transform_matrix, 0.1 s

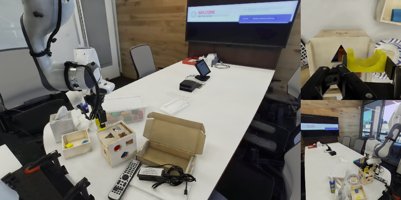R 435 105 192, 3 3 -100, 29 96 4, 62. Camera 75 -490 636, 69 56 -45, 62 -78 -2
matrix: -0.955 0.294 0.032 0.435 0.295 0.955 0.027 0.105 -0.022 0.035 -0.999 0.192; gripper: 0.062

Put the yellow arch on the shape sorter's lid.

matrix: -0.966 0.260 0.004 0.437 0.260 0.966 0.004 0.069 -0.003 0.004 -1.000 0.183; gripper: 0.022
